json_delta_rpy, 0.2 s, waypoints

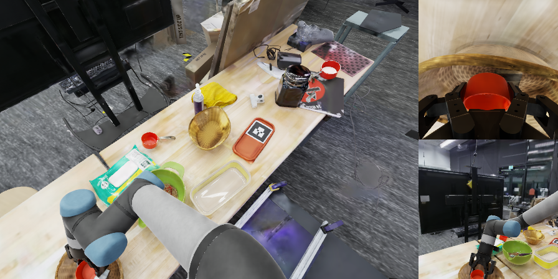R 442 242 39, -14 53 -84, -96 -26 0, 57. Camera 146 2 771, 29 -42 -86, -83 -56 0

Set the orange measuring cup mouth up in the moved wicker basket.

{"arm": {"position": {"x": -1.4, "y": 0.2, "z": -3.8}, "rotation": {"roll": 0.0, "pitch": 0.0, "yaw": 0.5}, "grip": 0.20}}
